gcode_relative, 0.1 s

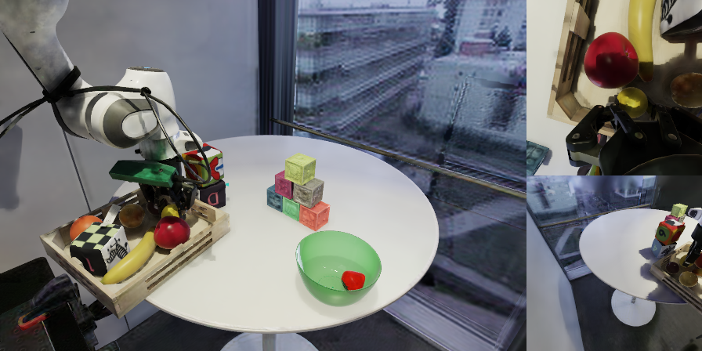R 454 112 35, 0 0 -100, -51 86 0, 51. Camera 190 -490 483, 60 64 -48, 72 -69 0

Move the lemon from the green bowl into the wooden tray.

G91 G1 X0.0 Y0.0 Z0.0 A0.0 B0.0 C0.0 S16.2
